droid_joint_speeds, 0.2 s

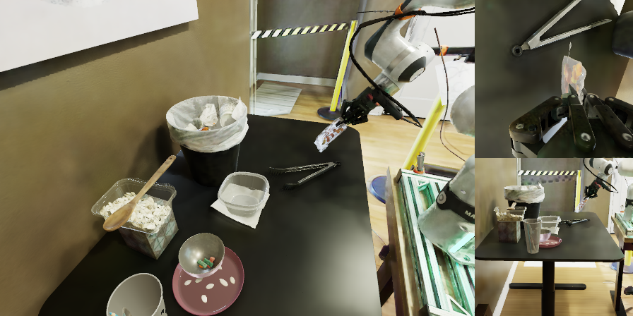R joints -90 11 28 -143 61 142 -46, 308 -358 166, 58 20 -79, 74 28 61, 8. Camera 345 556 642, 33 -73 -60, -92 -38 -4

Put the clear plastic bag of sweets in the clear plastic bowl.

[0.32, -0.31, 0.15, -0.11, -0.71, 0.11, 0.92, 1.00]
